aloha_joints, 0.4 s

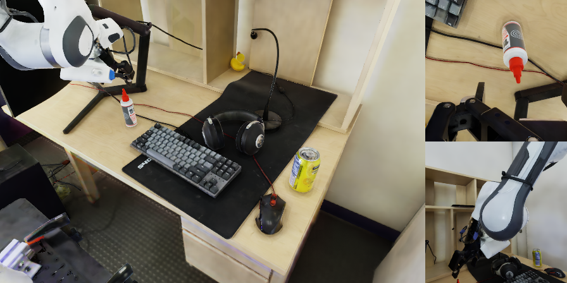R joints 17 12 7 -136 -8 175 5, 559 263 187, 41 19 -89, -42 91 0, 88. Camera 76 -456 624, 62 44 -64, 58 -82 -1
[0.304, 0.209, 0.117, -2.381, -0.132, 3.057, 0.083, 0.99]

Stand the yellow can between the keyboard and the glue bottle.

[0.298, 0.189, 0.126, -2.392, -0.125, 3.035, 0.069, 1.00]
